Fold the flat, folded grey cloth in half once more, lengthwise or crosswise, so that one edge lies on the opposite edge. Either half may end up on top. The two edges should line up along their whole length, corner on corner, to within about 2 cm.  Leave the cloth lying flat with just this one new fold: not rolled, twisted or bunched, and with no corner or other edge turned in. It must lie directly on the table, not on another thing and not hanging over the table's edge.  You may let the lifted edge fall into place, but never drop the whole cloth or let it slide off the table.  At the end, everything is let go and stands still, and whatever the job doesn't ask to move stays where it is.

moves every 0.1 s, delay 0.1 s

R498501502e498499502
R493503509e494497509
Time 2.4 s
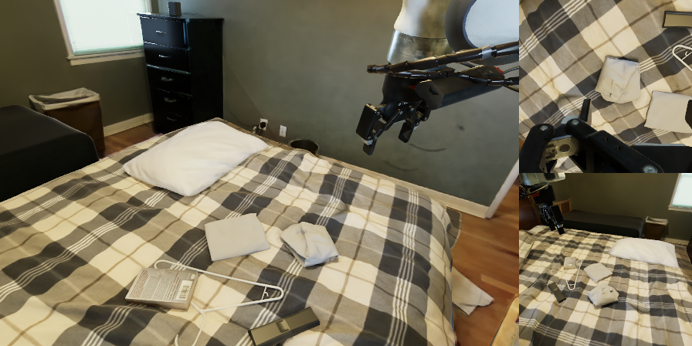C531 R565561374508598518410515459088e644482279

R484506520501501501500e487495520
R473511534502501502500e477492534
R462517549503503503500e467491549
R453526562503504504500e457492564
R445536572503504504500e449497576
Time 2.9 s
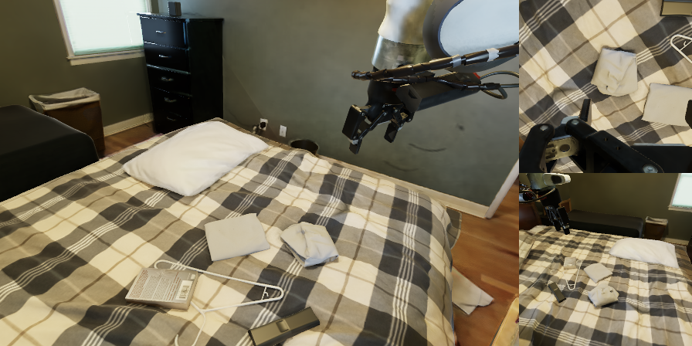C531 R555567386505598521409513460088e636481291

R440548579503505504500e441504585
R435560583503505504500e436514591
R433573584504505505500e432525594
R433585583504505505500e430537594
R451564561503504503500e448532568
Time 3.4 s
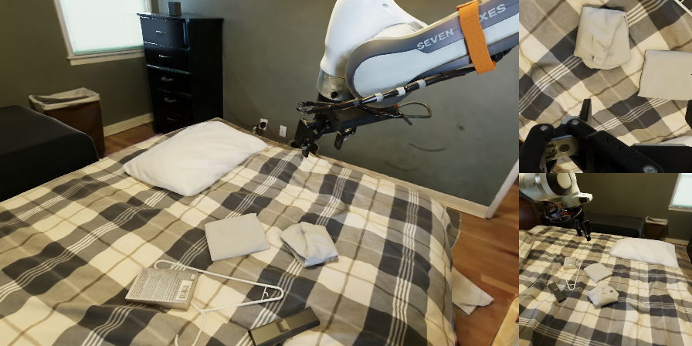C531 R535591412500597525407509465088e618486317

R454570558503504504500e450541565
R456577557504503504500e451549562
R455591557505503505500e449561563
R457607553505503505500e448572563
R461616546504502505500e450580559
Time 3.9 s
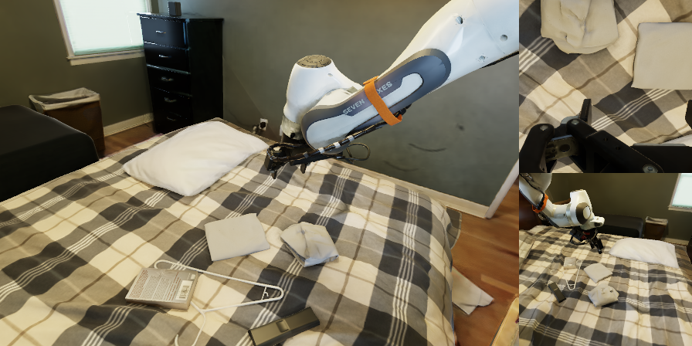C531 R523618427496596527406505467088e602501338

R466615537504501505500e456583551
R472606529504501505500e463581541
R477592522504500505500e470574531
R481575517504500504500e477564522
R485556514504500503500e483551515
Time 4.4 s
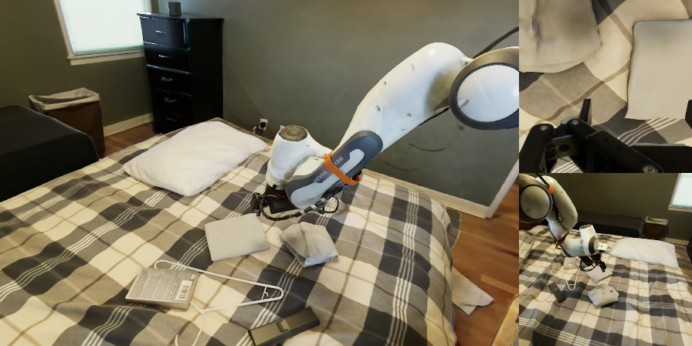C531 R516659433491596527405501467088e590525353

R488535512504500502500e488535508
R490516512504501502500e492520503
R493503511503501501500
R494496509503501501500
R496495508
